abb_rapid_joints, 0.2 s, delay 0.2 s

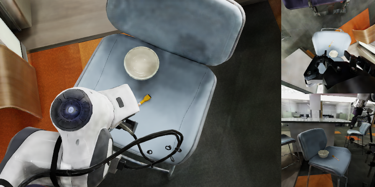R joints -5 -21 9 -160 -6 150 14, 413 9 385, 17 -9 -98, 12 99 -7, 71. Camera 262 -98 1271, 26 6 -96, 26 -97 0
MoveAbsJ [-5.4,-20.6,9.1,-159.7,-5.6,149.5,13.7], vmax, fine, tool0;
g_MoveTo 71.2;

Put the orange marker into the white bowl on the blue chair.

MoveAbsJ [-10.6,13.2,8.9,-142.5,-17.1,160.4,31.9], vmax, fine, tool0;
g_MoveTo 59.5;
